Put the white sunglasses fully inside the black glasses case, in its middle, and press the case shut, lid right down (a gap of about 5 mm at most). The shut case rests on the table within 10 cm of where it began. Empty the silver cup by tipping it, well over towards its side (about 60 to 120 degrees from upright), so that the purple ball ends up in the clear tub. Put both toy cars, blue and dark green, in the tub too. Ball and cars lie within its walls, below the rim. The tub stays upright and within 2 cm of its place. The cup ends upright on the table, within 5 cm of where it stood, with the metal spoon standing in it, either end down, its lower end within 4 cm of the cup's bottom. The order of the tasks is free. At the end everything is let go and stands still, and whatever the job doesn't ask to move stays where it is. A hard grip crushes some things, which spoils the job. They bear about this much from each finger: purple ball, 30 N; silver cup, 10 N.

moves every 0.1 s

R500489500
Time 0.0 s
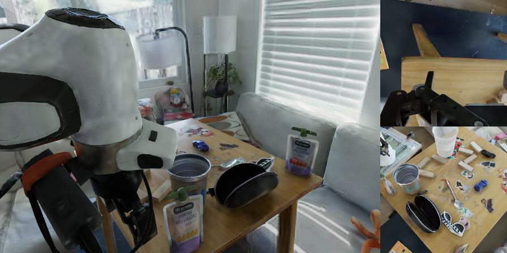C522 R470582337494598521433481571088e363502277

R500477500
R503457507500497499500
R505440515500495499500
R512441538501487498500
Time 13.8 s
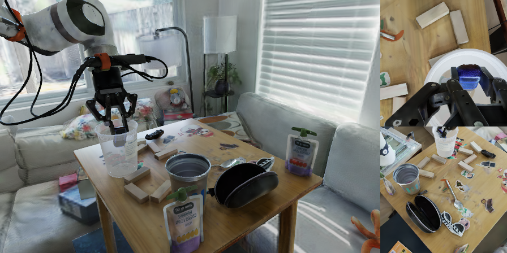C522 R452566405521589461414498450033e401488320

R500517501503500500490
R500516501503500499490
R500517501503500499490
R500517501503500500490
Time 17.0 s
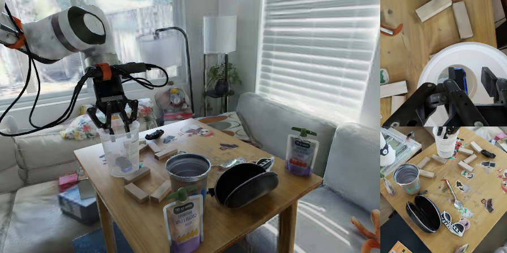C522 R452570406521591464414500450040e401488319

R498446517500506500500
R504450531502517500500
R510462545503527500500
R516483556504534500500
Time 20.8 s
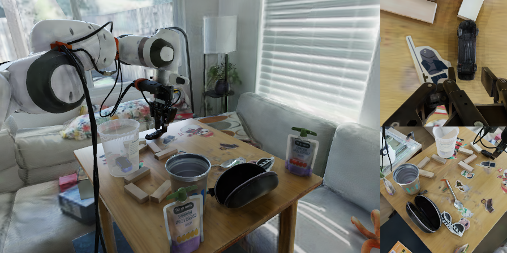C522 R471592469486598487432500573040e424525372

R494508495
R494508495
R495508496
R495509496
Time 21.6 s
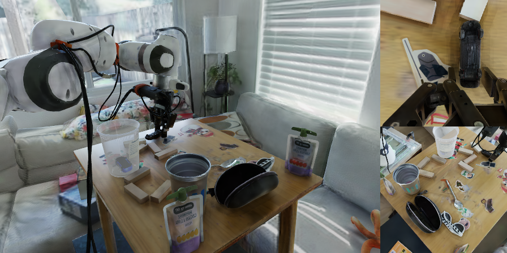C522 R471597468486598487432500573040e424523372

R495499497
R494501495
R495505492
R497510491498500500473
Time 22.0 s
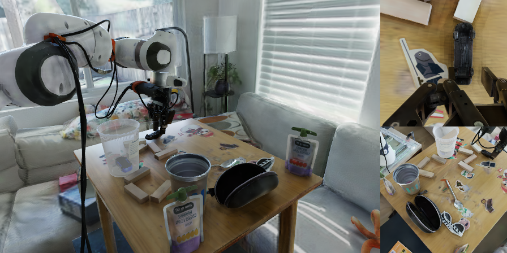C522 R469594469488599490432499573039e422520370

R500512493498500500473
R501510496498500500476
R502505498499500500485
R501504499499500500488
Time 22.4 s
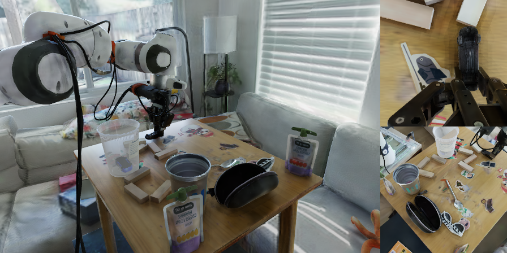C522 R469596468487599489432499573025e422519370

R501504499499500500488
R501503499499500500488
R501503499
R501503499
R501503499
R501503499
R501503499
R501503499
R501503499
R501503499
R501503499
R501503499
R501503499
R501503499
R501503499
R501503499
R501503499
R501503499
R501503499
R502492500
R502481500
R501465494500500499490
R499450490501500498490
R494432477504500496490
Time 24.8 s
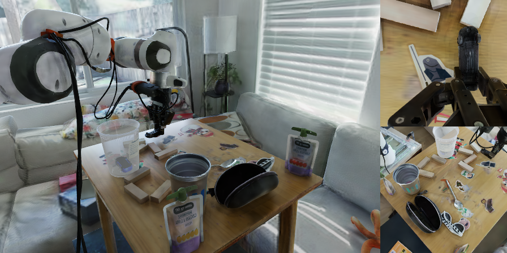C522 R470593466488598487432501573025e422519369

R488420465506500495490
R482414452507500494490
R477414445508500494490
R474421439511501491490
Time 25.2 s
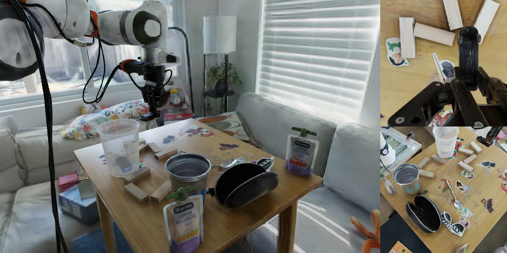C522 R468570455495600492431502573025e415503354

R474429436514501488490
R472445430520501483490
R469456424524500479490
R467471421527500477490
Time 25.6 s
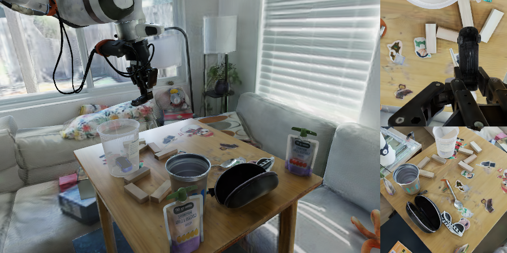C522 R467549441515598511432502574025e405490325

R461489415526499476490
R459516418520499482490
R461540426513499487490
R471549448506499493490
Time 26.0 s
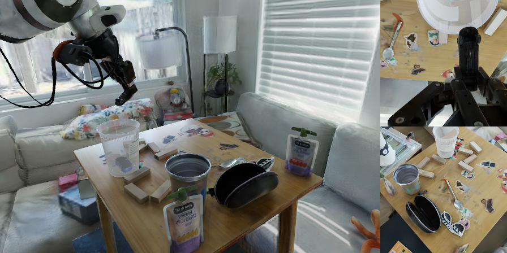C522 R458545421533589530432501573025e395490290

R485528473505500495490
R496501491505501497490
R502486500505502497490
R504481504505502498490
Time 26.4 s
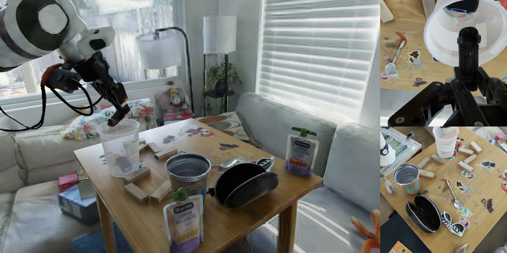C522 R455553416535589531431502572025e392492282

R504481505505502498490
R503484503504501498490
R502488502
R502493502
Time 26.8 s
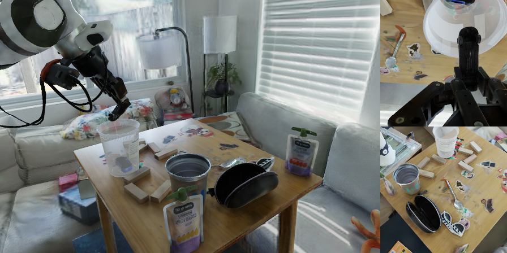C522 R455549416537587534432500573025e391492281

R501497502
R501500502
hold
hold
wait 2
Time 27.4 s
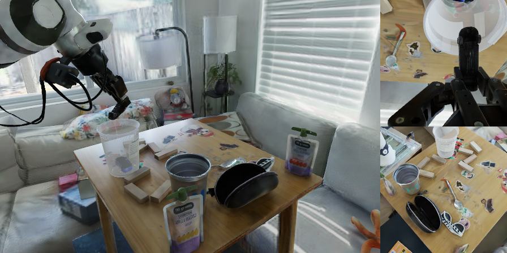C522 R455548416537586534432500573025e391493281

hold
hold
hold
hold
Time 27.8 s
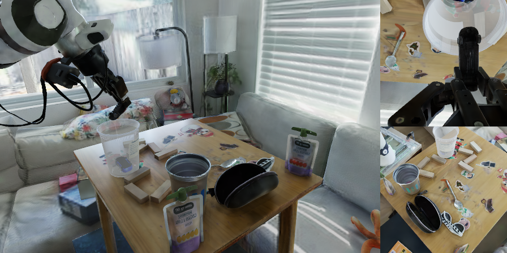C522 R456549417537586534432500573025e391492282

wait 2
R500511499
R500523499
R500537499
R499545498
R499540497
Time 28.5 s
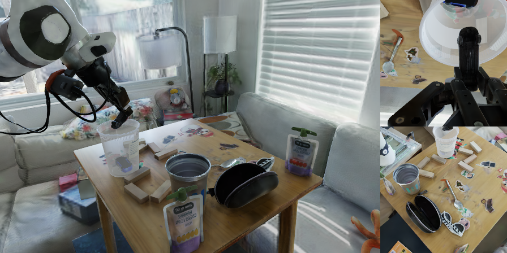C522 R456557418537587534432501573025e391492284

R499535496
R499528496
R499524496
R498522496
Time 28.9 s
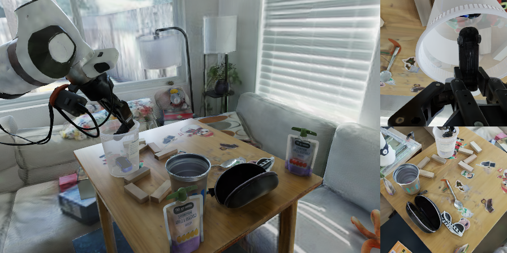C522 R456565418537587534432501573025e391491285

R498518496
R498515497
R498514497
R499513497
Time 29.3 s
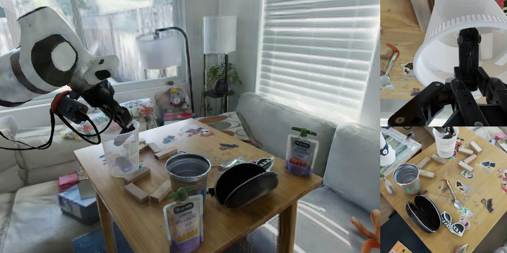C522 R456569418537587534432500573025e391491287

R499514497
R499514496
R498511496
R498508496
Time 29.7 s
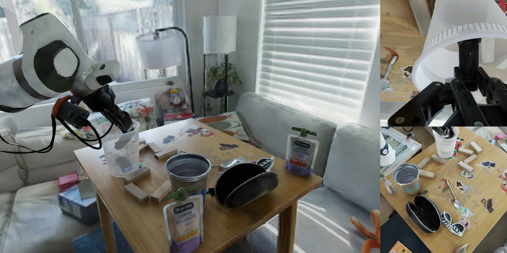C522 R456571417537587534432500573025e391490287

R498505497
R498504497
R499504497
R499503497500500500514
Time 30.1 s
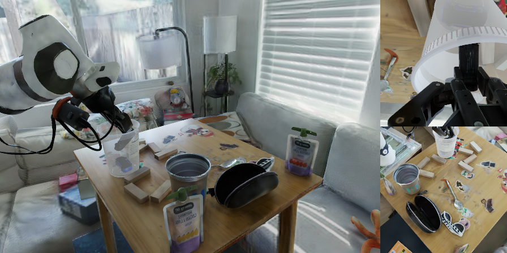C522 R456572417537587534432500573025e391490288

R499502497500500500507
R499500498500500500507
R499499498
R499499498
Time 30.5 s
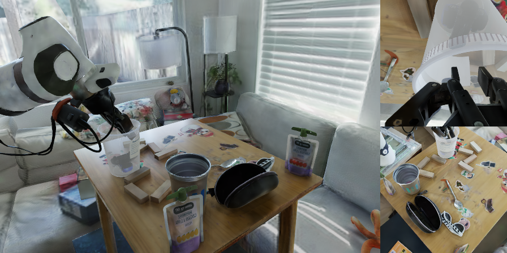C522 R456573417537587534432500573032e391490287

R499499498
hold
hold
hold
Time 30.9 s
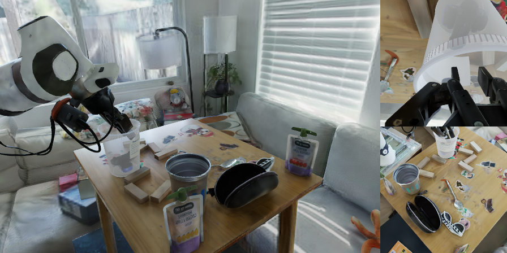C522 R455573417537587534432500573032e391491287

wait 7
R496490497
R492480493
R494462491498500501500
R496446490497500502500
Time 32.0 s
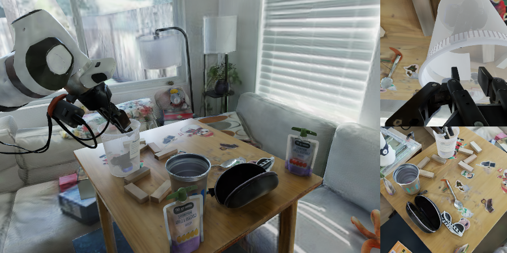C522 R455568415538586533433501574032e390491284

R508453487488497509508
R518467483480493515508
R528483482473491520512
R535493485470490523506
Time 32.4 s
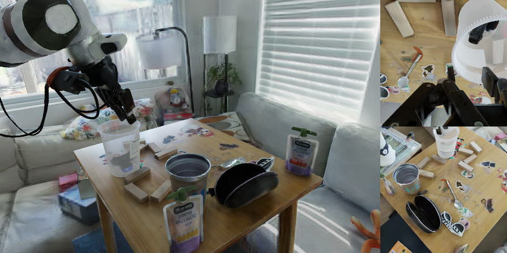C522 R460557405527595518430506571044e393491285

R537499489468490524511
R538501493467489524506
R538503495467489523511
R539503496468489523506
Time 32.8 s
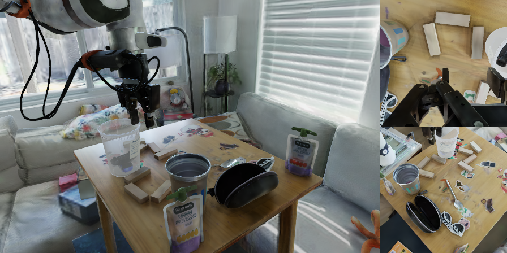C522 R470558397507599492424511563054e401488301

R539507495468490523512
R540510494468490524506
R541516493468490524513
R542520493468491524508
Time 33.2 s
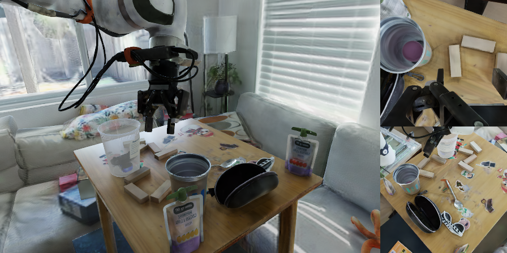C522 R481561389487589456415512551069e413492330

R543524493469491523523
R544526493469491523516
R545526491468491522516
R545525490468491522507
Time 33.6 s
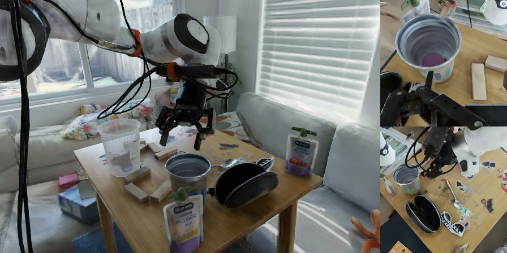C522 R491569382474570433410507542088e425505352

R540521494472492519500
R534518498477493516500
R521510505485495510500
R511502509493497506500
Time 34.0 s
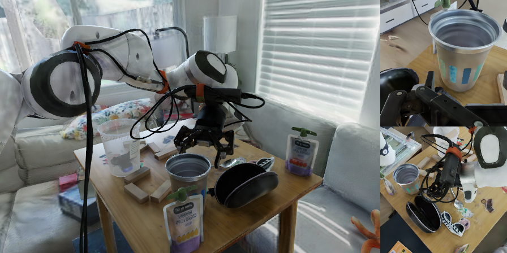C522 R502577377469543415406501535088e437526366

R504495511498498503500
R501490510
R501490508
R500493506
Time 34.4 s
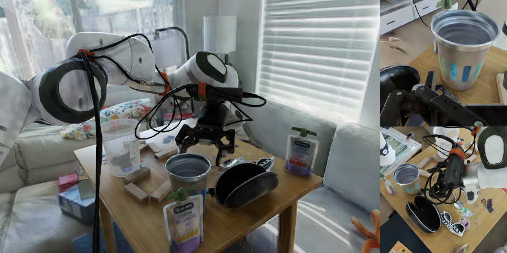C522 R503576379469543415406500534088e439529367

R501497505
R501501504
R500502503
R500502501
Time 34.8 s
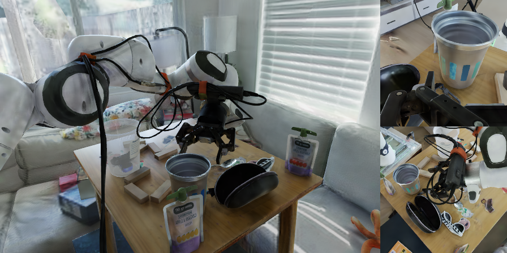C522 R503576380469542415406500534088e439531368

hold
hold
R499498500
R499498500
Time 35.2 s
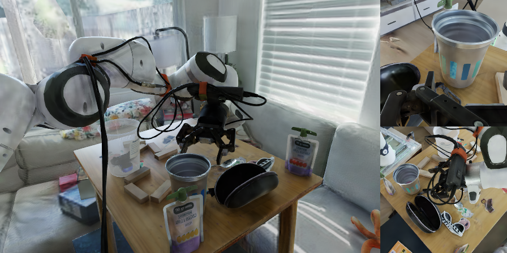C522 R503576380469542415406500534088e439532369

R499499500
R499499499
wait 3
R496503491
R493507482
R490512473
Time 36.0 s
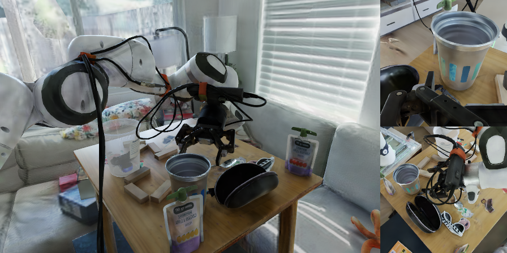C522 R502576378469541414406499534088e439530368

R488516467
R486518465
R484518464
R484517468
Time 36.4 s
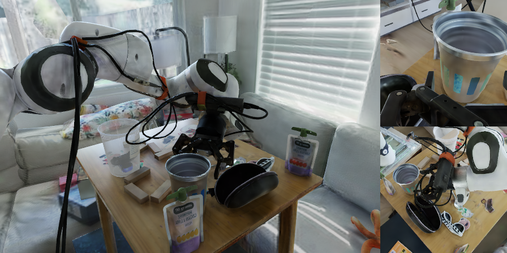C522 R500580370468540414406498535088e435521364

R485515472501499497500
R488512479501499497500
R491510485501498497500
R494509489501498497500
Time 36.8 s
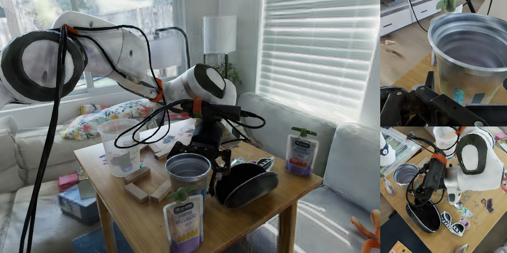C522 R498582364467540414406498535088e433516361

R495509491501499497500
R496508492502499496500
R497508492502499496500
R498507494502499496495
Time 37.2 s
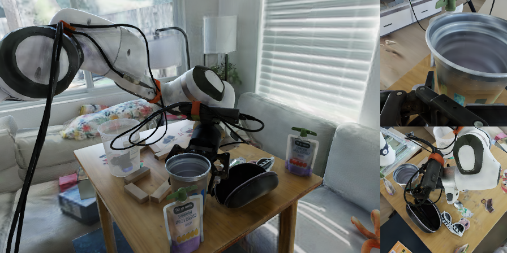C522 R497583362468540414406497534088e432514359

R498506495501499496495
R499506497501499496495
R499506498501499496500
R500506499501499497500
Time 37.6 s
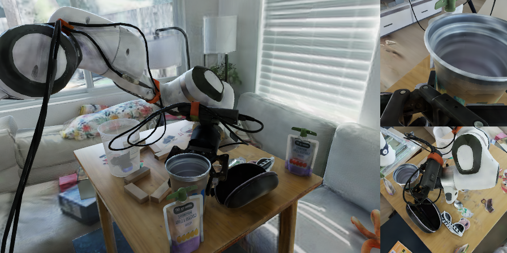C522 R496583362468540414406498534083e431513359

R500505499502499497500
R500504499501500497500
R499502499
hold
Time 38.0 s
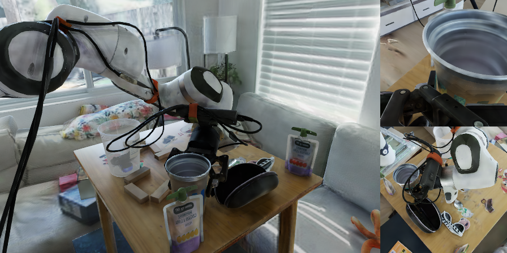C522 R496584361469542414406500534083e431512358

hold
R500494500
R500487500
R500481501
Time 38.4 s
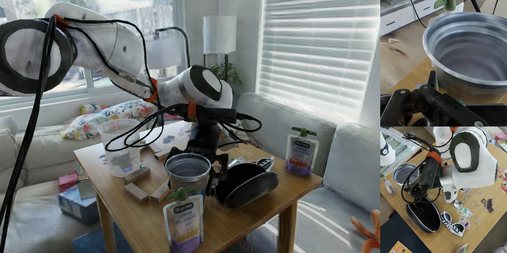C522 R496584361470542414406501533083e430512357

R500477501
R498481501
R498486501
R498490501499500503500
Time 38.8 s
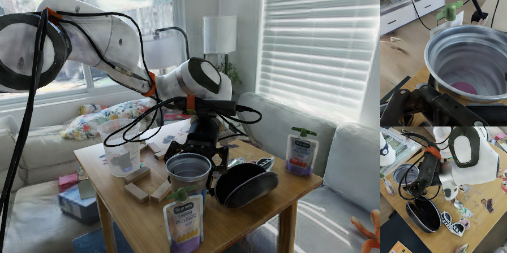C522 R497579361471544415406502533083e429510356

R498493501498500503500
R498494501498500503500
R499495501498500503500
R501497502
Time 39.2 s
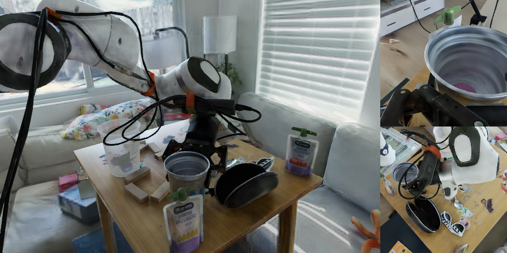C522 R495578361470543414406501533083e429510356

R502498503
R503500503
R503501502
R503502501
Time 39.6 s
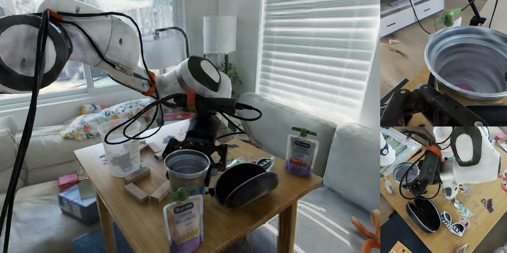C522 R496578361470542414406500533083e429510356

R502502500
hold
hold
hold
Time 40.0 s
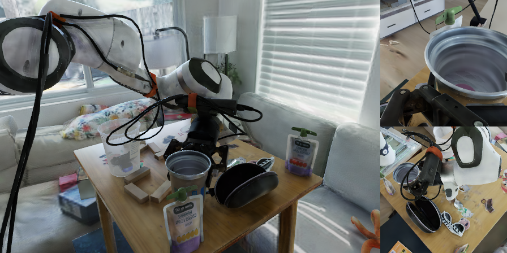C522 R496578361470541414406500533083e430511357

hold
hold
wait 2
R499490500
R499480500
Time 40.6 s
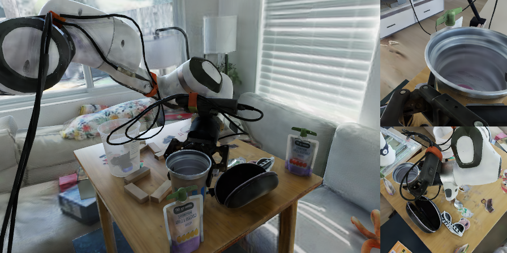C522 R496577361470541414406500533083e430511357

R496470509499500495500
R494465517498500490500
R489468529496500484500
R486474538494500478500
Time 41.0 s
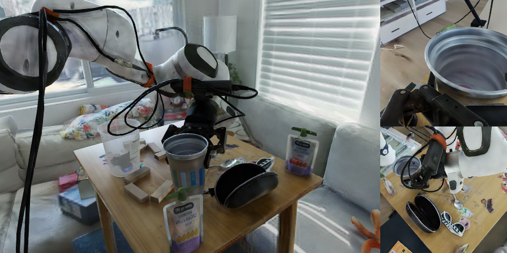C522 R495568366473541413406509533083e428511357

R488485531495500482500
R488488533494500481500
R490489534492501479500
R494493526493501483500
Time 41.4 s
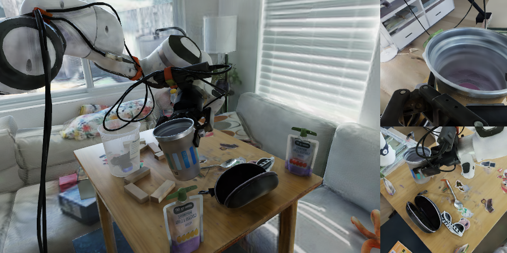C522 R491563376481541411409527532083e424511361

R493492531493501481500
R492492533492501480500
R494493529494501483500
R494493529494501484500
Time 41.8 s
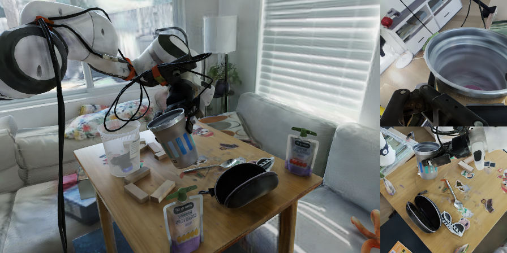C522 R488560384487538408414542530083e423515365

R495493526494501484500
R496493524495501485500
R497494521495501486500
R498496518496501489500
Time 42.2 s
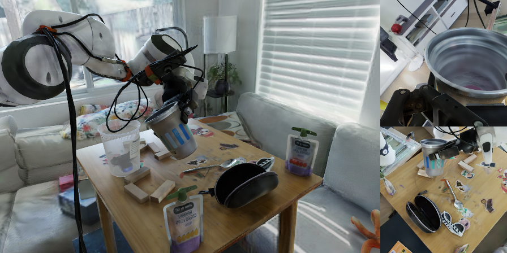C522 R487558389491536407419552528083e422519369

R498497515497501490500
R499497513497501491500
R499497512497501491500
R498497512497500492500
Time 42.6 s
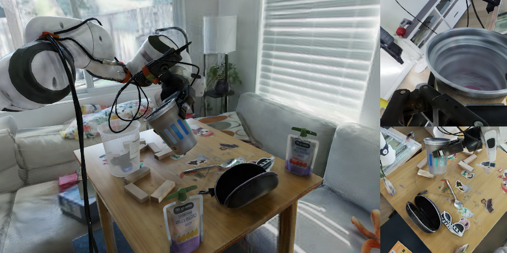C522 R486557393493534406423558527083e421522372

R498497512497500492500
R498498511498500493500
R499499508498500494500
R500499506499501495500
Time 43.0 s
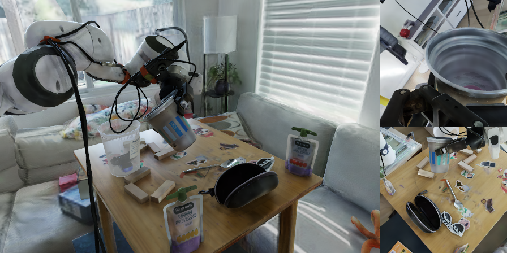C522 R485557395495533406425562526083e421524374

R500500503499501496500
R501500503499501496500
R500500502499500497500
R500500503499500497500
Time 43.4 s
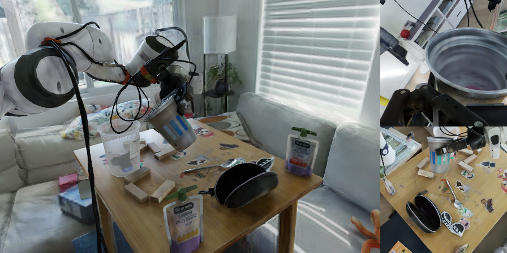C522 R485556395495532406426563526083e421525374

R500500502
hold
hold
hold
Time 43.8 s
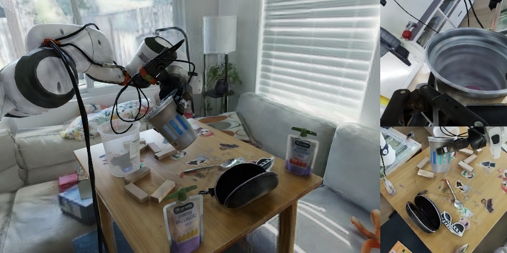C522 R485557396495532405428564525083e421526375

hold
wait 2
R495496501498500493500
R490491503496500487500
R484486505493500480500
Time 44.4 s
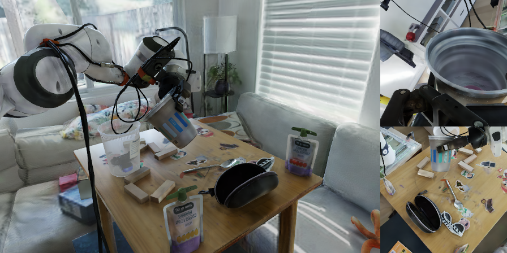C522 R485555397497530405433571524083e419526375

R480484506491500476500
R478483505490500473500
R479484503489500473500
R481485501489500473500
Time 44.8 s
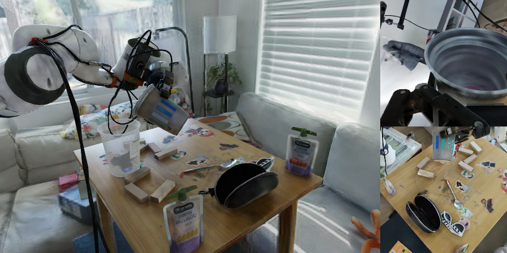C522 R478549400505521402455588517083e413525377

R484486500489500474500
R485487499490500475500
R486488499490501476500
R487490499491501477500
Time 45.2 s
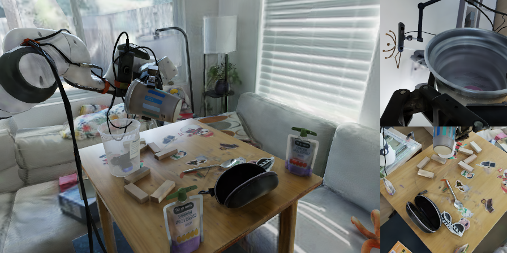C522 R473544402509510401481598508083e408526378

R488492499491501479500
R489494499491500480500
R490495499491500480500
R490497499491500481500
